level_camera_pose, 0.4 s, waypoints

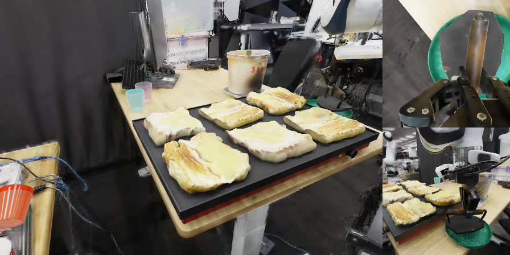R 529 286 769, 7 100 4, -97 6 22, 22. Camera 382, -1 48 88, 100 2 0
R632571442507600504403506522022

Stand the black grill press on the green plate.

R630568446504600507403503523000
